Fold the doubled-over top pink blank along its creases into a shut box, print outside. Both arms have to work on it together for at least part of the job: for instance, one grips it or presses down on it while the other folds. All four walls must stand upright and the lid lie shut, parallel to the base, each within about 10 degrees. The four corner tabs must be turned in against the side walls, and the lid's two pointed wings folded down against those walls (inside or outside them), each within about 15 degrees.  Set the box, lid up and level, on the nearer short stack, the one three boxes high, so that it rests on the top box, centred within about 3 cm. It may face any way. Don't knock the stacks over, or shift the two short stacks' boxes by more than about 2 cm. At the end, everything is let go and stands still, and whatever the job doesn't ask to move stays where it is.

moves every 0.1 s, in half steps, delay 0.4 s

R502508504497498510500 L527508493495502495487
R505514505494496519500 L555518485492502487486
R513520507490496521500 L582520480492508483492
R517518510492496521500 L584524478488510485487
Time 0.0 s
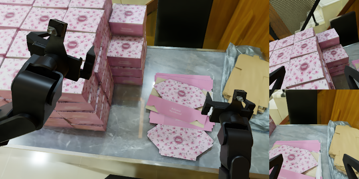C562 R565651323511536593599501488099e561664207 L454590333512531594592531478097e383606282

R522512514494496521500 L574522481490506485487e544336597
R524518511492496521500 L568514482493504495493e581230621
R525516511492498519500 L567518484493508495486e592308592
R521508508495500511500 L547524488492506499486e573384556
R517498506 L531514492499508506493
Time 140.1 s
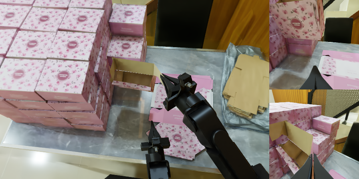C562 R511630331445511583583499556002e587650238 L504675308490497600600499510000e446665233

R490492513
R486490514502498500499
R483488512
R489492511500498500499
R487492512
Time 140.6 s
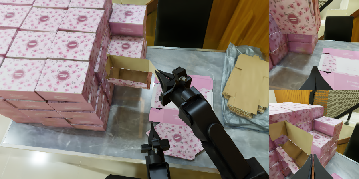C562 R508628335444510582583499556002e584650242 L504677307490499600600499510000e446665232

R491492509
R495494505
R496494500
R498496500
R496496500
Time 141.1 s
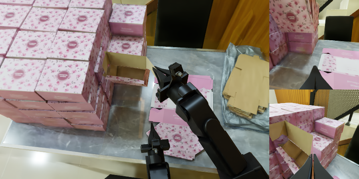C562 R506627337443510582582499557002e583650245 L504677307490499600600499510000e446665232

R498496500
R498496502
R498496502
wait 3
R497500504500498500499
R495500511
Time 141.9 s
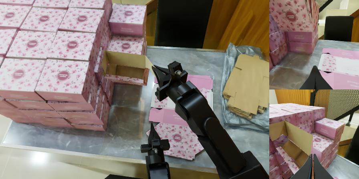C562 R506626338443510582582499557002e583649246 L504677307490499600600499510000e446665232

R496500521500496500499
R495500525
R499500528
R499500526
R499494526
R502490530
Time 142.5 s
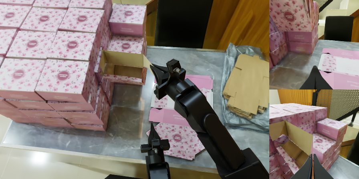C562 R504627341441510580580499560002e582648249 L504677307490499600600499510000e446665232

R504482534
R506480536
R509480539
R511484541
R511486545
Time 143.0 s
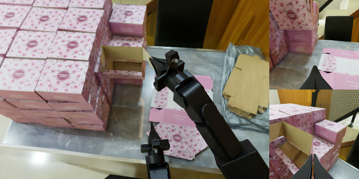C562 R504625347440510580580499560002e581646254 L504677307490499600600499510000e446665232

R514486549
R514490553
R515494555
R514502553
R514508551
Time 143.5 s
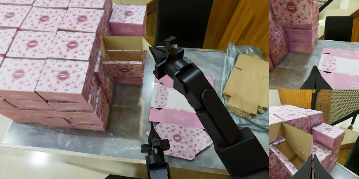C562 R504622356440511579579499561002e580642261 L504677307490499600600499510000e446665232

R514514551
R512520551
R510526549
R509528543
R507524527
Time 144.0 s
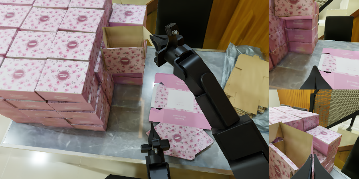C562 R505622369440509579580498560002e578637269 L504677307490499600600499510000e446665232

R507524521
R504520518
R504520520
R504514514
R503512512
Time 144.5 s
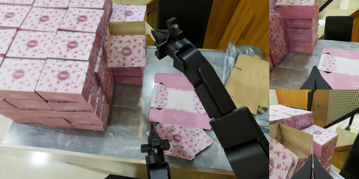C562 R506626376440509580580499560002e576634273 L504677307490499600600499510000e446665232

R503512510
R503514512
R503512510
R503512508
R503510508
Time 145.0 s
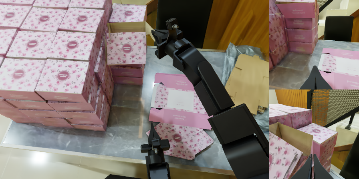C562 R506629379440510580580500560002e575633274 L504677307490499600600499510000e446665232

R503506506
R502504504
hold
hold
R502506504
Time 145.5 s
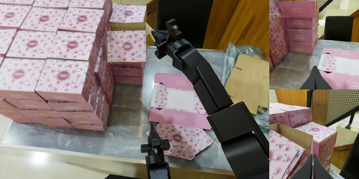C562 R507631380440510580580501560002e574632275 L504677307490499600600499510000e446665232

R503512506504502498499
R501520510504504498499
R499526510502506498499
R499522506
R500520502
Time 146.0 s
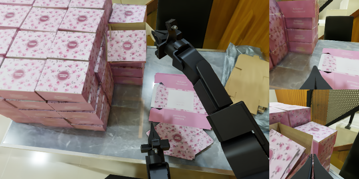C562 R507632381441509580580499560002e574632276 L504677307490499600600499510000e446665232

R502522504500504498499
R502524504
R498524500502504500499
R500524500
R500524500
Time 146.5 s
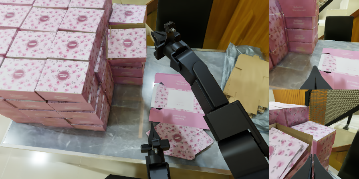C562 R507635383443508582582498557002e572632276 L504677307490499600600499510000e446665232

R502524498498502498499
R502518498
R500514496
R500514496
R500514496
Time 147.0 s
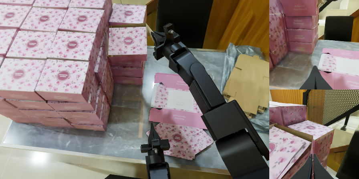C562 R506637384445506583583497555002e571633277 L504677307490499600600499510000e446665232

R500514496
R502514496
R502510496
R500506498
hold
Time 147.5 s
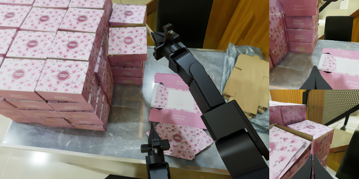C562 R506637384445506583583496555002e571633276 L504677307490499600600499510000e446665232

hold
hold
L497494510500498500500
L492486521500496500500
R500502500 L485470540500492500500
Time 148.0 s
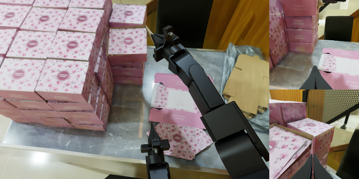C562 R506638383445507583583497555002e571633276 L504677307490499600600499510000e447665233

L481450563502490500500
R500504500500502500499 L491448556506494497500
R500506500 L488452552506496499500e502494532
R496506498 L478458553502492500500e500494530
R496506498 L472466554500488498500
R498506500 L479454563504490498500
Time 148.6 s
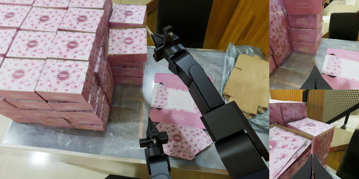C562 R507639384446507584584496554002e570633276 L502672315484503599599499516000e447664239

R498506500500502500499 L474452570504490500500
R498508500 L472460566504490500500e504490534
R496508498 L468464568504490502500e503492526
R498508498 L463480565496486498500
R498506500 L475472561500490500500
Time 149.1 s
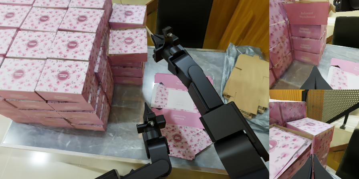C562 R506640384447506584584496553002e570634276 L496663328477504597597499523000e448662249

R498508500500502500499 L478464567504490500500
R498508498 L474472570500490500500
R496508498 L473478564498490502500
R498508498 L477478559500490500500e514486531
R498506500 L480490553500492500500e517490520
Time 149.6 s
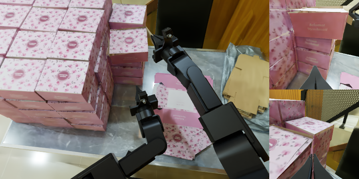C562 R506641384447506585585496553002e569634276 L489658341469504595595499531000e448659257

R498504500 L483496542498492500500
R498504500 L494490531
L493490529500496498500
R500502500500502500499 L493494527
R500502500 L495494525500496500500
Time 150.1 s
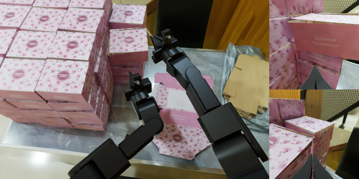C562 R506642384448506585585496553002e569634276 L483656353462505593593500538000e449656264

R498502498 L497490523
L498494520500496498500
R500500500 L498492520
L501492522
L500492518
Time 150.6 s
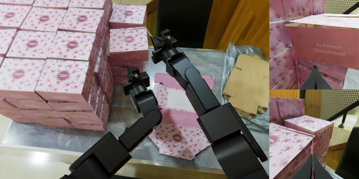C562 R506642384448506585585496552002e568634276 L481655358460506592592500540000e450654267

L499494512
L501496508
L503494508
L503494506
L503494506
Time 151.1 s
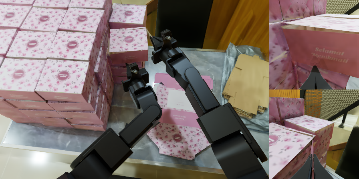C562 R506643384448506585585496552002e568635276 L480655361459507591591499541000e451653269

L503494506
L503494506
L502496504
hold
hold
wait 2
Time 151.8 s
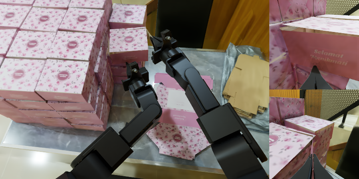C562 R506643384448506585585496552002e568635276 L480654362459506591591499541000e451653270

L498500504
L497500506
R500500500 L495498511
R498502502500502500499 L495498513500502500500
R498502504500506500499 L494498515
R497502504 L492500515500502502500
R494502503498504502499 L490500515
R494504503498506500499 L490500515500504502500e480492517
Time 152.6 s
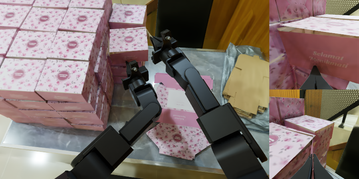C562 R506643384449506586586496551002e568635276 L480654364460507591591499540000e451652270

R492502501 L491500511e480492517
R492504499 L489496509
R496506500498502500499 L493498511
R494504503498504500499 L495498511500504502500
R492504501 L493498511
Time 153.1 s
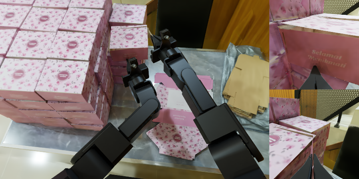C562 R506642386454506589589496546002e566635276 L480654367462508592592498539000e451651272

R492504499498500502499 L491498507
R494506499 L493496507
R494506499 L495496505
R494504499 L495496505e487494510
R494502497 L495496505e487494510
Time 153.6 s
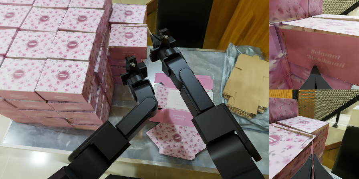C562 R506642386456506590590496544002e565636276 L480654368463507593593498537000e449650274

R494502497 L495496505
R496500498
hold
hold
hold
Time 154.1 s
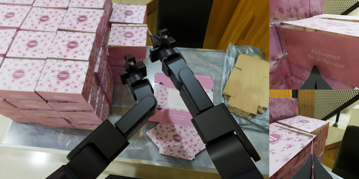C562 R506643386457506590590497544002e565636276 L479654369462508592593498538000e448650275

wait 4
L503500494
L507500487
R498500500500500500514 L511502473
R500500500502502500507 L518500462
R506500499502502500506 L524504445502504500500
R518500498 L524518429498506498500
R526498495 L529522420498508498500
R525498489 L525518421502508500500
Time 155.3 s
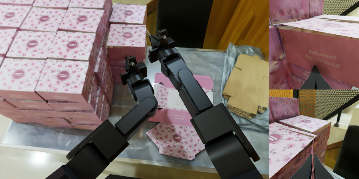C562 R503643386455506589589498545009e564636276 L481652367464506593593499536000e448650274

R527498491 L516516436502506500500
R529496492 L516520434502508500500
R529492490 L518518429504510502500e492530434
R527492491 L516522430502510500500e494530430
R527494491 L514532434498506496500
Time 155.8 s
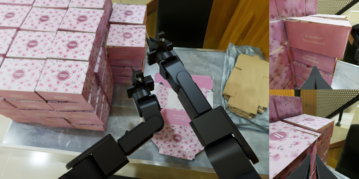C562 R503644383455507589589498546009e564638274 L488655351469506595595499531000e447655265

R525494493 L512516446502504498500
R528494495 L514512452500506498500
R528494499 L511512460
R529496503 L508512465500502500500e504512463
R531496504 L506510469502502500500e506510463
